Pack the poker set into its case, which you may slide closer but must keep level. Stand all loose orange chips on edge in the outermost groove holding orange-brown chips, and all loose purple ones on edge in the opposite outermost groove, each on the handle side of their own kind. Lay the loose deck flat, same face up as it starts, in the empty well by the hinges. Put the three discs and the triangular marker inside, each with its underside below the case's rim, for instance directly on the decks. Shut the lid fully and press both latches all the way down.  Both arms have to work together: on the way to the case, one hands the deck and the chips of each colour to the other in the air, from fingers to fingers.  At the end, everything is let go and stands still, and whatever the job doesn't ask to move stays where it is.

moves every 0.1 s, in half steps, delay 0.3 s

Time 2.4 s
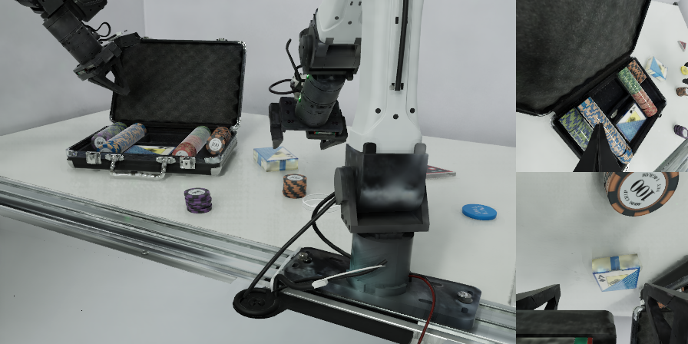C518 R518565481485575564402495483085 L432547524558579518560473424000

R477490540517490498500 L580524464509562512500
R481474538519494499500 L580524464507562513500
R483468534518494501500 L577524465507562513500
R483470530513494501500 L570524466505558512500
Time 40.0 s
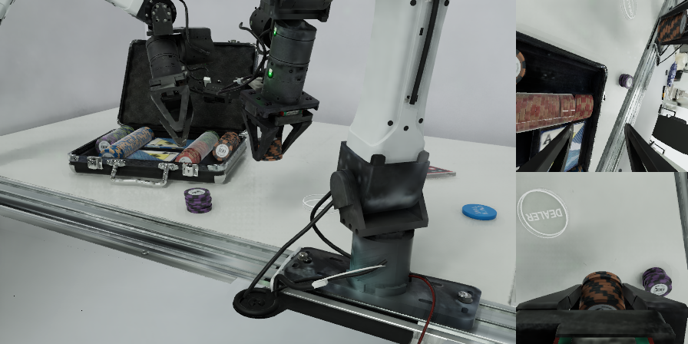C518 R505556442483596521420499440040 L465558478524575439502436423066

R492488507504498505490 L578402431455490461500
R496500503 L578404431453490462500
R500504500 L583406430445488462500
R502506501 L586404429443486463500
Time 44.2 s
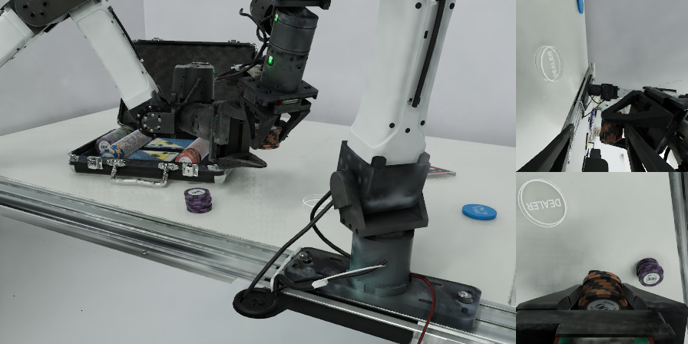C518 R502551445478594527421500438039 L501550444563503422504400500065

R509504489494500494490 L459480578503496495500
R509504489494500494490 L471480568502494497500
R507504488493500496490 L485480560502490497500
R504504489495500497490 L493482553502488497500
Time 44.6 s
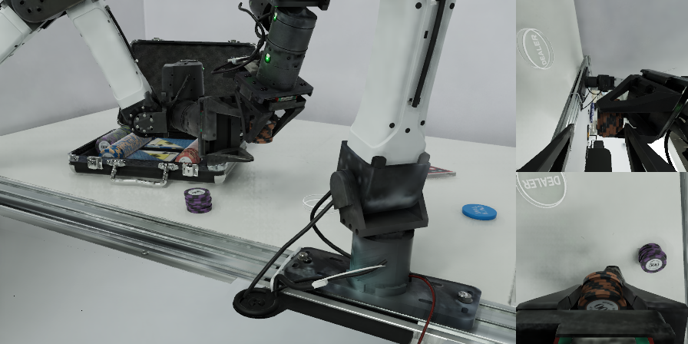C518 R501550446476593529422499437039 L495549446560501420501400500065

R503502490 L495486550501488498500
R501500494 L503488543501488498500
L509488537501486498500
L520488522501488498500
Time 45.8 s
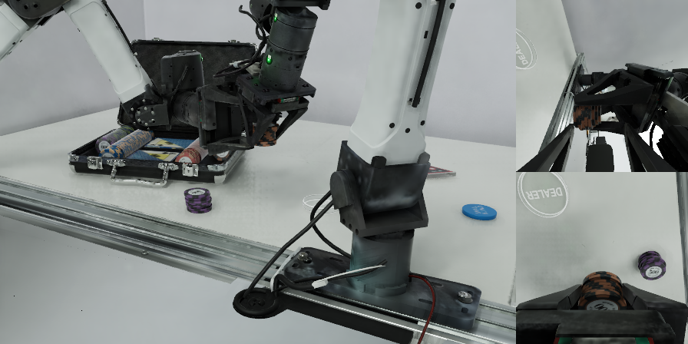C518 R503551444478594526422499438039 L496544443558498419496400499065

R497496505 L527522508500488504500
R498498503 L527524506500488504500
R498498503 L527524506500490504500
R498498503 L523524508502490505500
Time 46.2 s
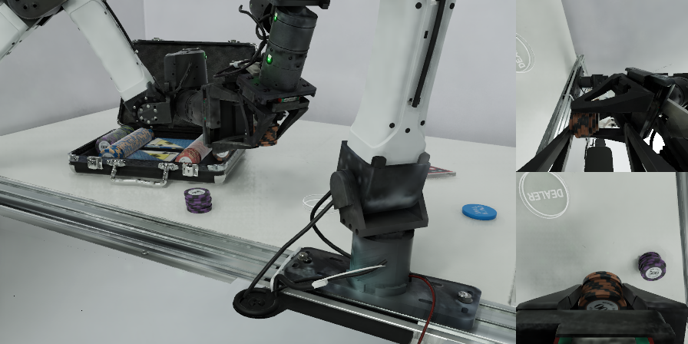C518 R503551444479594526422500438039 L498543443560498420497400500065

L519526511502492505500
L515526513502492505500
L514526512502492505500
L514526512502492505500
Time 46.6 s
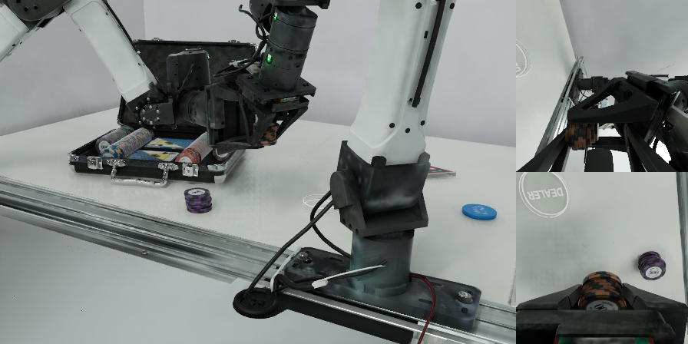C518 R503551444478594526422500437039 L500543442561498421496400500065

L514526512502492505500
L512526511502494505500
L509524512502494505500
L507516513501494503500
L503504511
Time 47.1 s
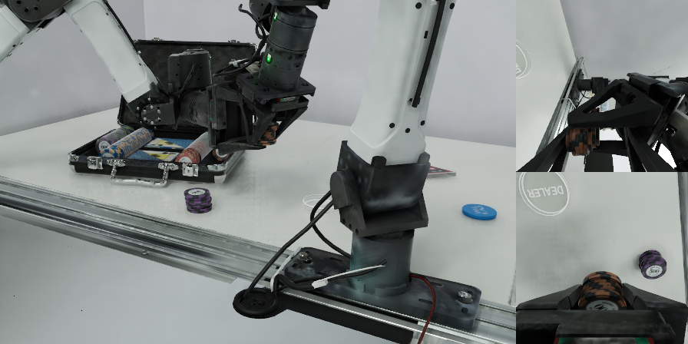C518 R502550445478594527422500437040 L501544442561499421497400499065

R502502497 L502496508
L501496507
R502502497 L499496506
L498496503
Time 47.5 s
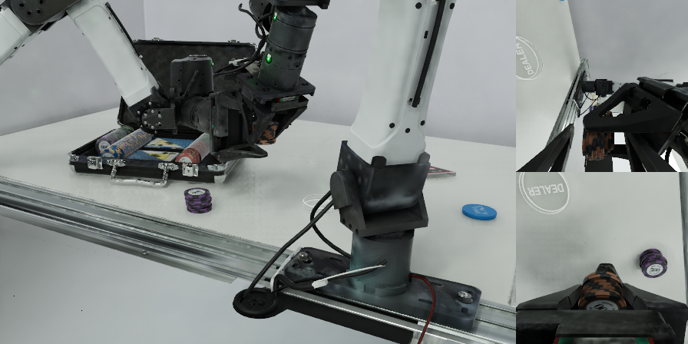C518 R502550445478594528422500437040 L502547442563500422499400499065

L497496501
L497496501
hold
hold
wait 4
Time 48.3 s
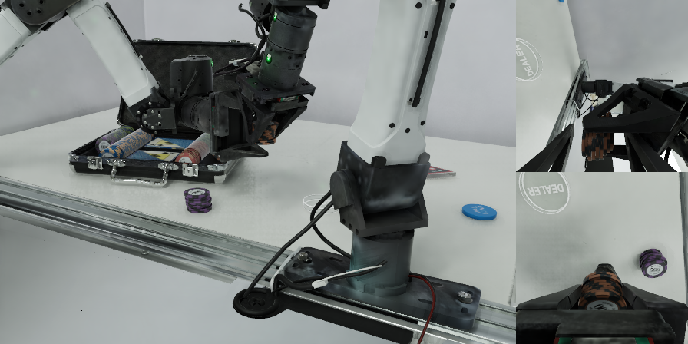C518 R502550445478594528422500437040 L502546442563500422499400499065

hold
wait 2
L497502501499502502460
L500500500499500502460
L500500500500500500474
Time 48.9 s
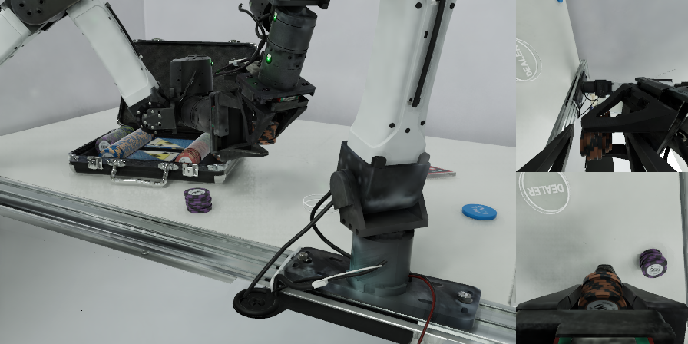C518 R502550445478594528422500437040 L502546442563500422498400499065

L502500501499500502495
hold
hold
R501502498498500499517 L502500501499500502506
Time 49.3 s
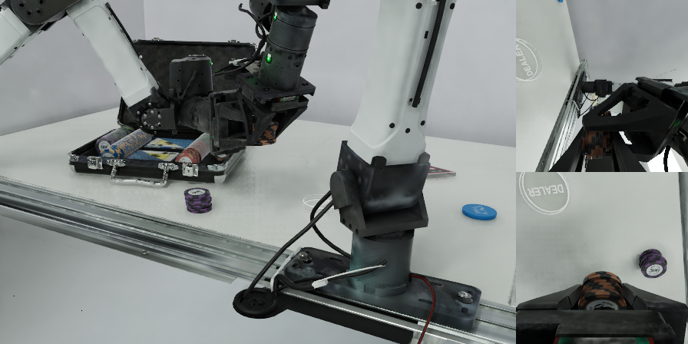C518 R502550445478594528422500437040 L502546442563500422498400499028

R501502498498500499517
R501502498498500499514
hold
hold
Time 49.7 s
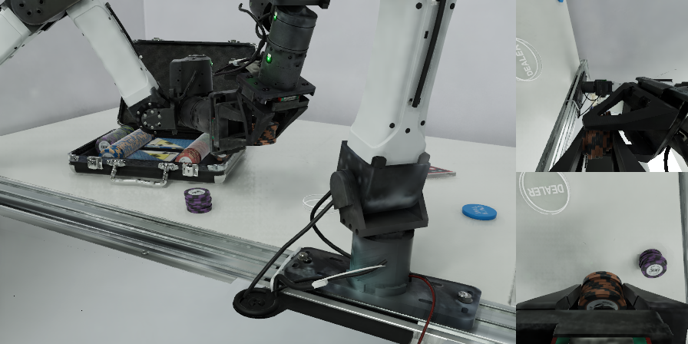C518 R502550445478594528422500437048 L502547442563500422499400499028

hold
R503502495 L495496509
R507502492 L488496516
R513502480 L478498531505502498500
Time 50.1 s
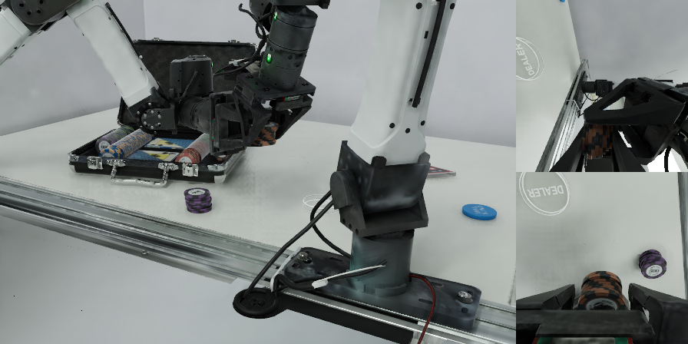C518 R502550444478594527422500437055 L502547442563500422499400499028

R522504469 L468498541512504500500
R504512456498494499505 L467488543526512499500
R485522453497490498505 L470474538540518495500
R453530453496484500500 L473462531548524492500
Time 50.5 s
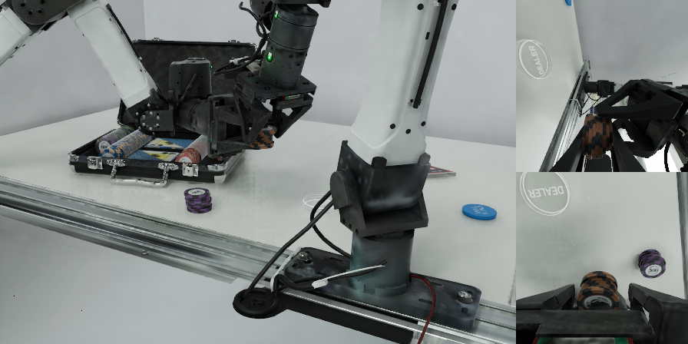C518 R503550444478593528422500437055 L500550445564503423503400499028

R431536452497480498500 L474464526552526493500
R447528468498486499500 L481472514541524493500
R445526476502488501500 L475484516540524497500
R441528478503490502500 L470492517543526501500
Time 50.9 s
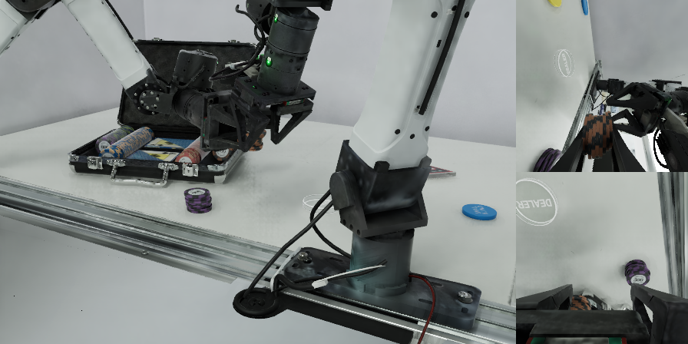C518 R498552435476594524427499431060 L497551454560519422506402481028

R448528482502490501500 L473488512534522501500
R441532478500490500500 L471478518538522498500
R438534479500490500500 L467482525541522500500
R446532481501492498500 L475478520535518499500
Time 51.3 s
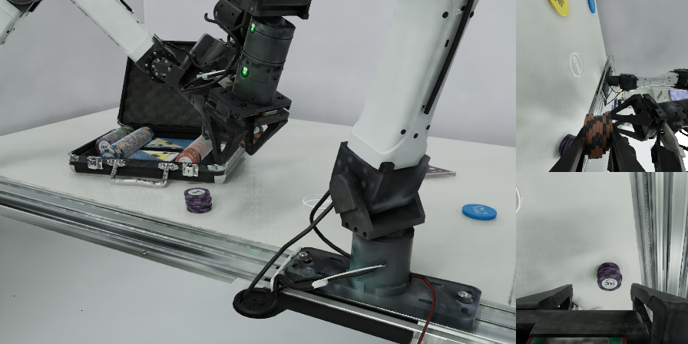C518 R489554430473594522434499425060 L496552458552535422506408462028

R443536479500490500500 L475478527539520499500
R445538483501492498500 L469492531542520503500
R452550491501492498500 L467498534549522507500
R464558503501494498500 L465506538552524509500
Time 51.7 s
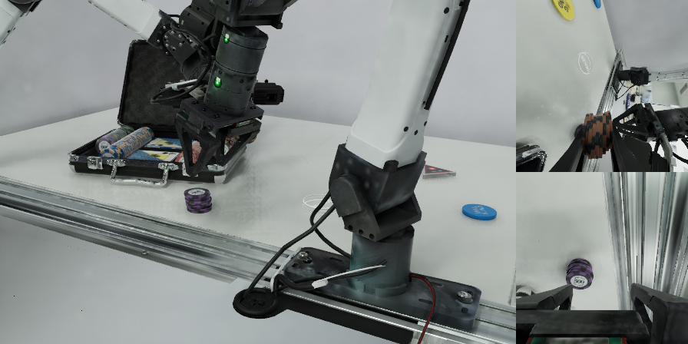C518 R481556426471594520439499421060 L494551462547548426504415447028

R484552516 L461522540554524514500
R491544520 L456536542554524519500
R495528518 L453538543552524522500
R497520514 L453534543553524520500
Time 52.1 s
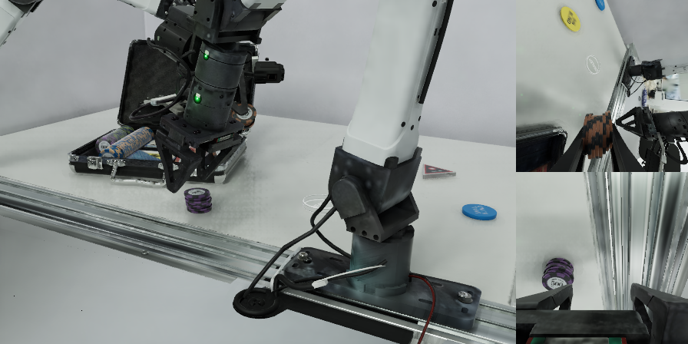C518 R476563425472594518443498418060 L493546468542565437498431428028

R500518509 L456526542554524519500
R502518505 L456522542554524519500
R504520505 L459520541554524519500
R504516505 L460522542554524519500
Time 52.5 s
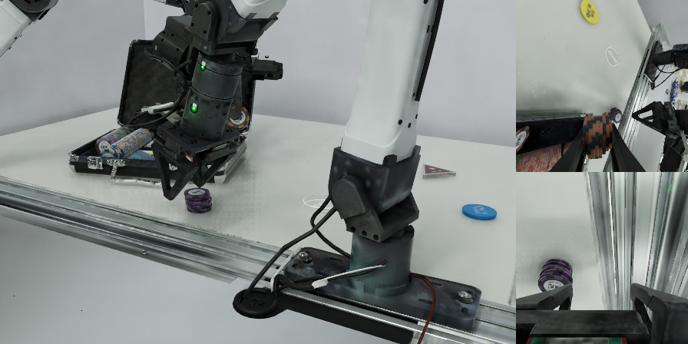C518 R474564426470594519443499418060 L489549476533582453496451413028

R503510504 L459522537555526520500
R500502504 L463522530551526519500
L470518517540522515500
L474518513533520514500
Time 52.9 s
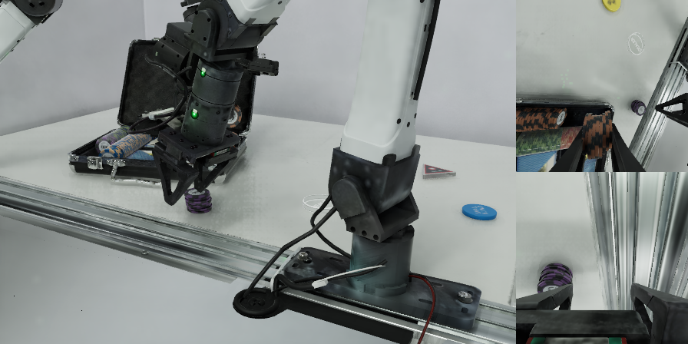C518 R475566426471594519443499418060 L486550484527592471492472404028

L477520512527516513500
L476520510525516512500
L477520503521514512500
L480524495514512512500
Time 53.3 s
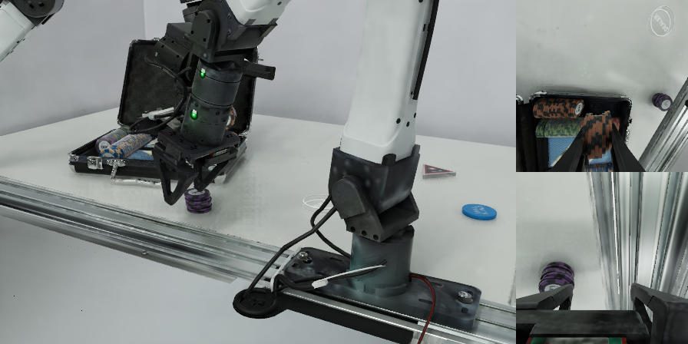C518 R474566427471594520443499418060 L484551489521597489485492401028

L484520491509512508500
L490522490508510507500
L489520487505510507500
L492508486504508505500
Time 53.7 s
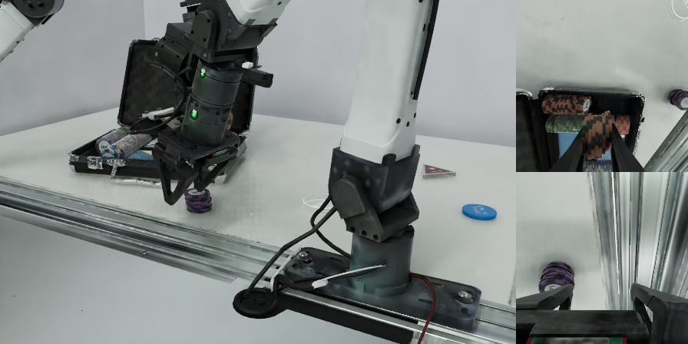C518 R474566427471594520443499418060 L482553491518598495483498401028

L493504484503508504500
L491504483503508504500
L489504482502508505500
L489504482502508505500
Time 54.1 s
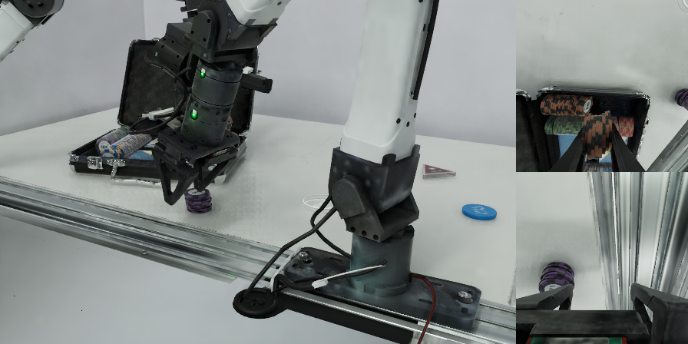C518 R474566427471594520443499418060 L482555492517598497483500402028

L491500483500508504500
L490500490500506504500
L490500497
L492498502
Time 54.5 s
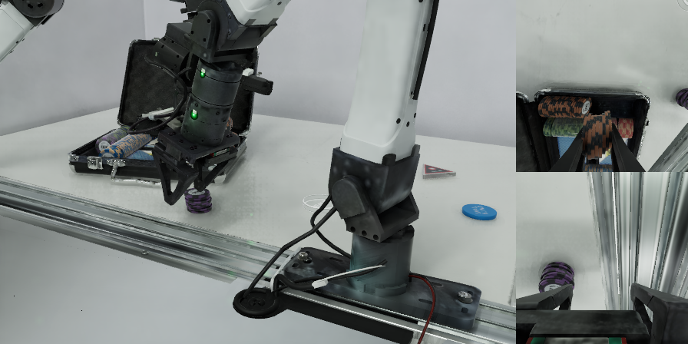C518 R475566427471594520443499418060 L482556490517599497480501402028

L495498502
hold
hold
L503498504
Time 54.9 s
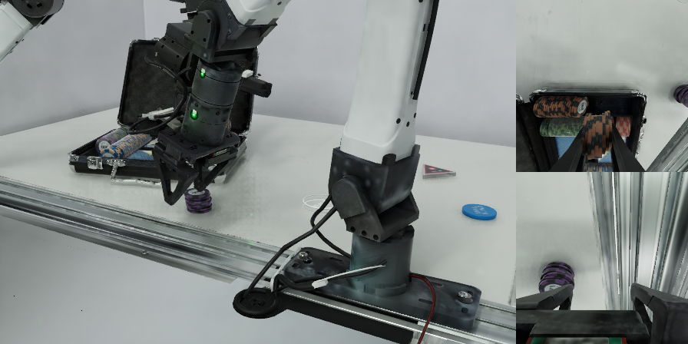C518 R475566427471594520443499418060 L481556489515599497478500402028

L503498504
L503498502
L502498501
L503498499
L502498501
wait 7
R502500513 L503502499
R502500524 L501504498
R505500553 L500514500
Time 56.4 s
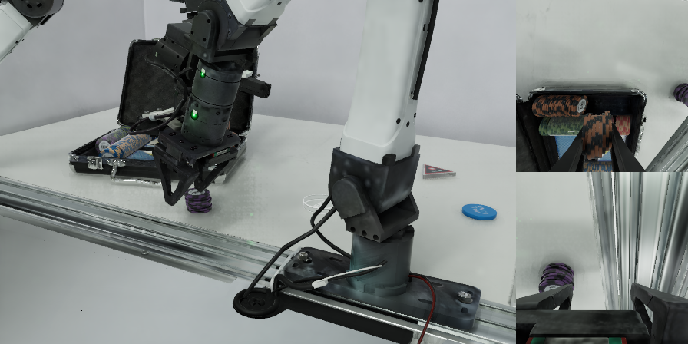C518 R475566426471594519443499418060 L481556489515599497478500402028

R503492577 L500522500
R494484588506496506500 L500524500
R487478584507494508500 L504522500
R481482554507492508500 L506522501
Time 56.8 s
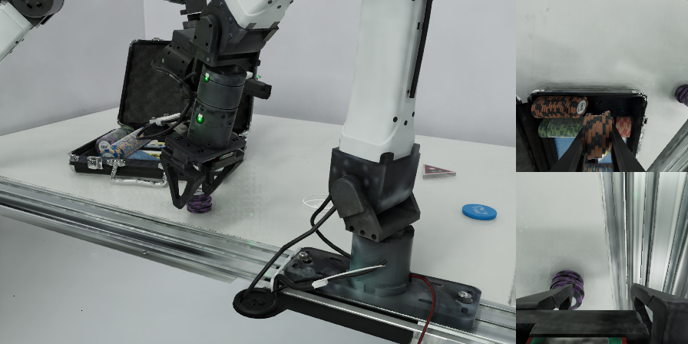C518 R478569431475595518441500420060 L481558489514599497478500402028

R479488534504492509500 L506522501
R479494518504494509500 L504524500
R478498515504494509500 L504524500
R477516517506496510500 L504524500
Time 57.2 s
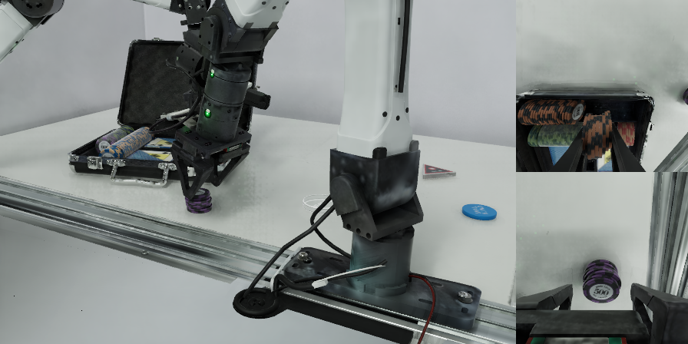C518 R480569440476595519440501420060 L480562489514599497478500402028

R477536517506496510500 L506520501
R481542514504498509500 L506520501
R482538511504498509500 L504522500
R481518514506498510500 L503522499
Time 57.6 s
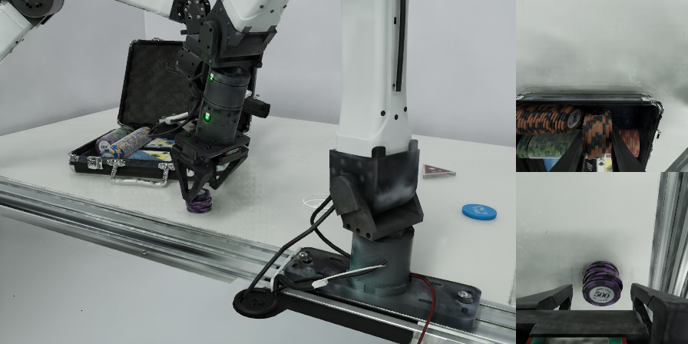C518 R479571441475595518442501419060 L480565489514599497478500402028

R481510514508498511500 L503524499
R486510508503498506500 L502524501
R491510504 L502524501
R497512496497498501500 L504522500
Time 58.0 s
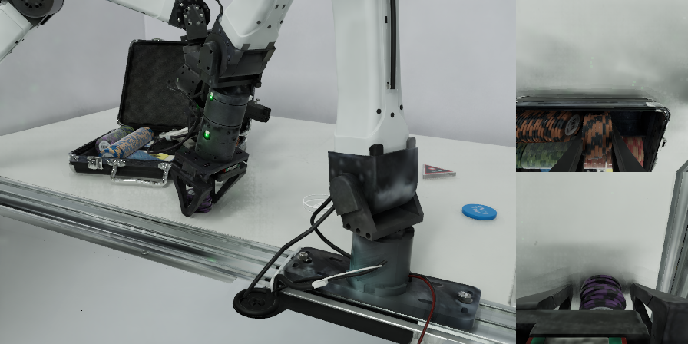C518 R478577442473594519442500418060 L481568489515599497478500402028

R504516489495500497500 L506520501
R506516490495500497484 L506518501
R506516490495500497484 L506518501
R505516491495500497490 L506518501
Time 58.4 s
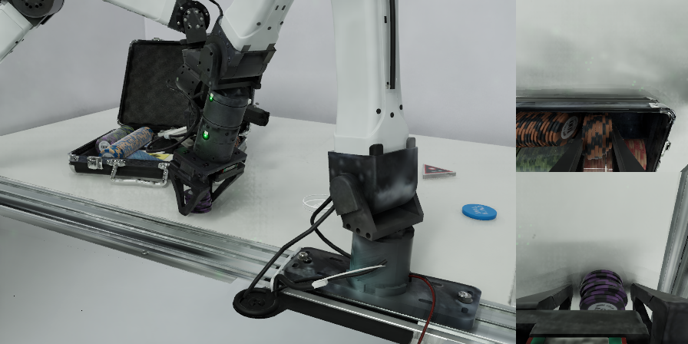C518 R477577442472594520442500418060 L480569489514599497478500402028

R506516490 L506518501
R506516490 L506518501
R506516490 L506518501
R506516490 L506518501
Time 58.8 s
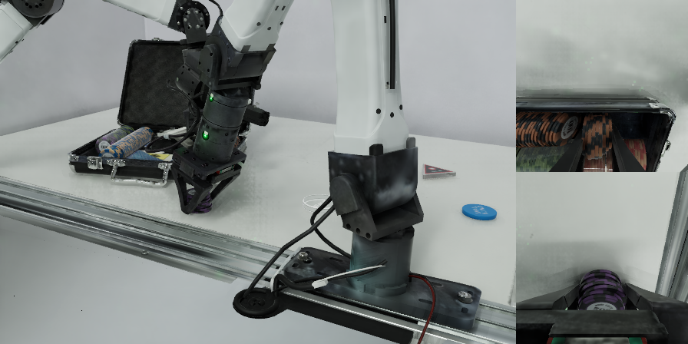C518 R477577442471594520442500418044 L480569489514599497478500402028

R506516490 L506518501
R506516490495500497460 L506518501501500498514
R506516490495500497460 L506518501501500498507
R508516491495500497461 L504516500
R508516491496500495461 L496510500
R508516491496500495461 L489510499499498506500
R506516490 L487510499498498508500
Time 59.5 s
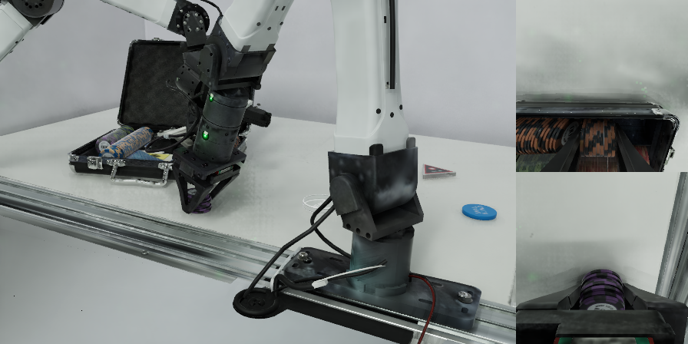C518 R477577442471594520442500418039 L482570489518598497478501402036

R506516490 L487512499498500508500
R508516491 L488510498499500506500
R508516491 L492508498
R508516491 L494500499500500504509
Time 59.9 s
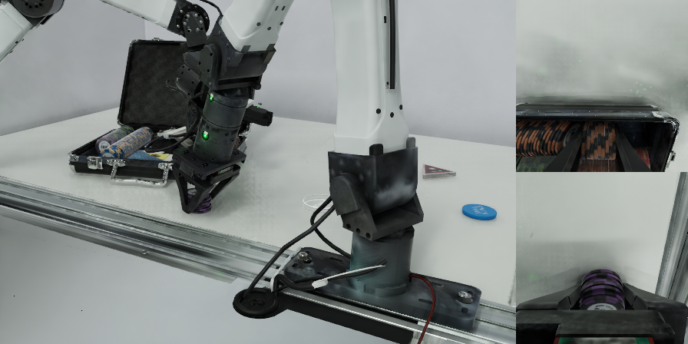C518 R477577442471594520442500418039 L482570489518598497478501402035

R508516491 L496498500501500503509
R508516491 L499492502499500502506
R508516491 L505484503
R508516491 L509474505
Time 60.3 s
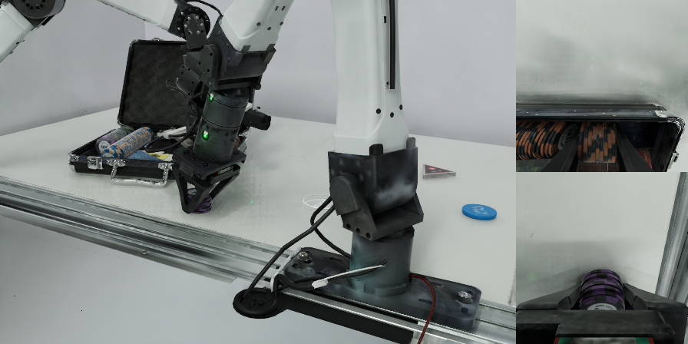C518 R477577442471594520442500418039 L481571489515599497478500402041

R508516491 L511464504
R508516491 L513454505501500494500
R508516491 L510452506
R508516491 L510456506
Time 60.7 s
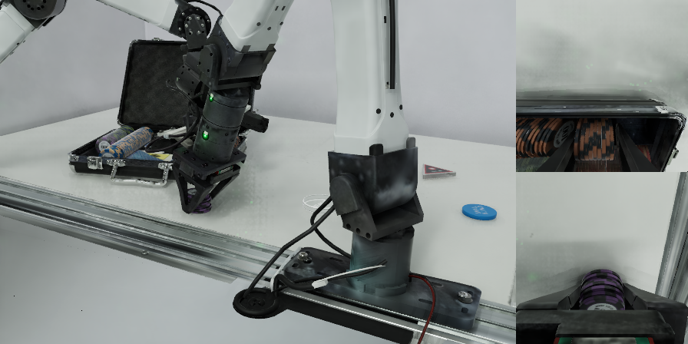C518 R477577442471594520442500418039 L480571489513599497478499402044

R508516491 L510456506
R508516491 L509456505501500494500
R508516491 L510456506501500494500
R508516491 L510456506501500494500
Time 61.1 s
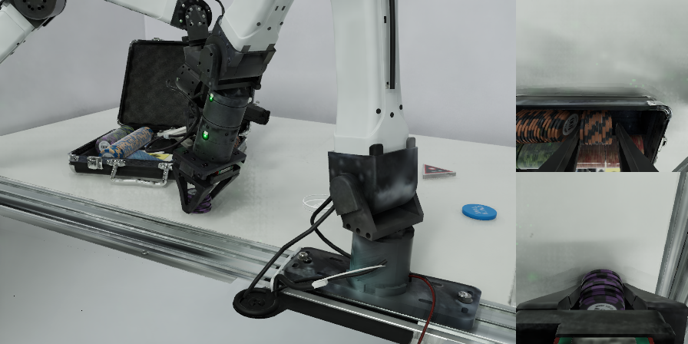C518 R477577442471594520442500418039 L480568489512599497478499402044

R508516491 L510454506501500494500
R508516491 L509458505501500494500
R508516491 L509466505501500494500
R508516491 L506474506501500494500
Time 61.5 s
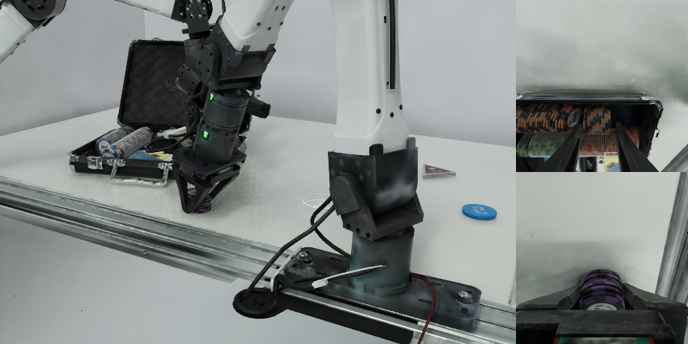C518 R477577442471594520442500418039 L480564489512599497478499402044

R508516491 L510476506501500494500
R508516491 L510476506502500492500
R508516491 L510476506502500492500
R508516491 L512476507500500491500
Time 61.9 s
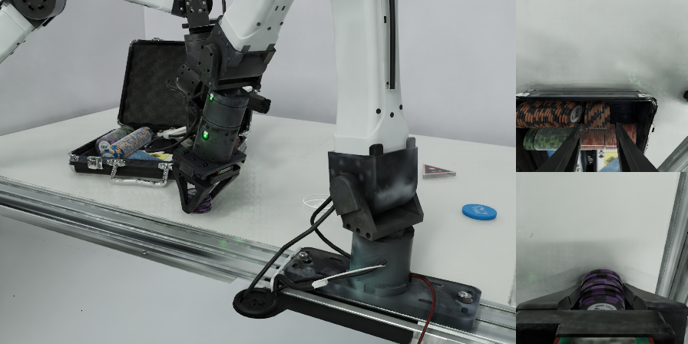C518 R477577442471594520442500418039 L480563489512599497478499402044

R508516491 L510476506502500492500
R508516491 L510478506501500494500
R508516491 L509478505501500494500
R508516491 L507482504
R508516491 L501492503
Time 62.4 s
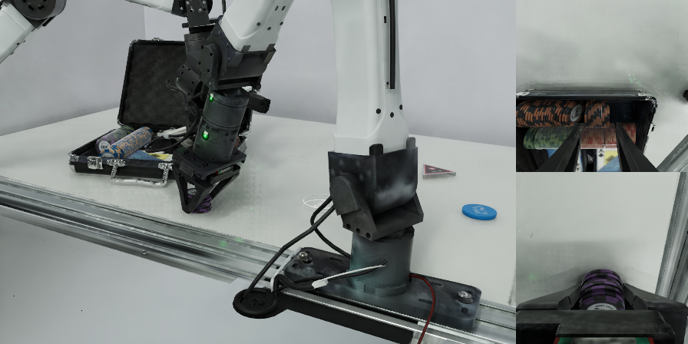C518 R477577442471594520442500418039 L480562489512599497478499402044

R508516491 L499492502
R508516491 L499494502
R508516491 L500492500
R508516491 L500494500
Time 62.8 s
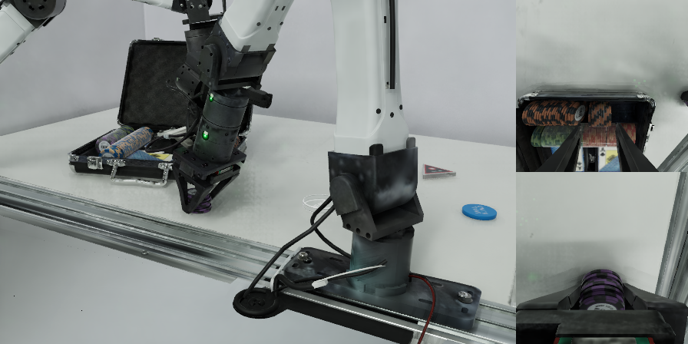C518 R477577442471594520442500418039 L481561490514599497478500402044

R508516491 L500494500
R508516491 L500494500
R508516491 L500494500
R508516491 L500494500
R508516491 L500496500
R508516491
R508516491
R509516491
R509516491
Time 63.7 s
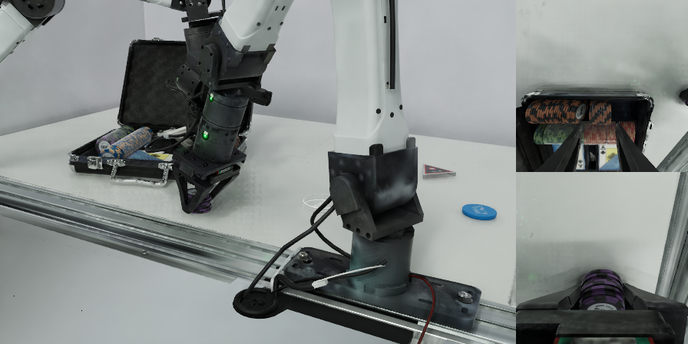C518 R477577442471594520442500418039 L481560490515599497478500402044

R505508496498500499490 L498492499
R498500499500500500490 L499482497498498499500
R498494499 L496470486484494496500
R498488499 L494464474472488493500
R500476500 L490462460458482490519
R500464500 L486466451449476489519
R500450500 L482478442442476493512
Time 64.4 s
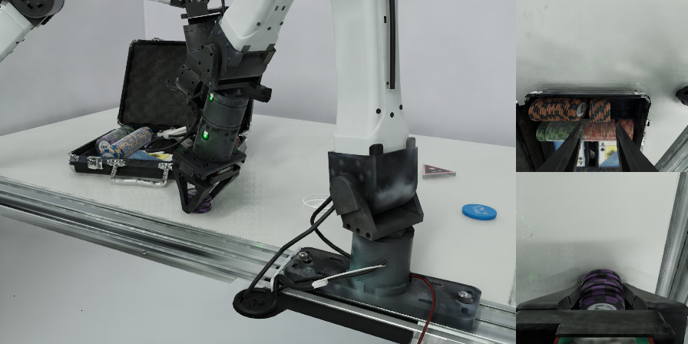C518 R477577442471594520442500418039 L481557489516599495478499402044

R497436501 L491484438440474492500
R500430504504504505490 L497484436439474491500
R499424511509508508490 L499482437437474490500
R510412510511518509490 L501478436438476488500
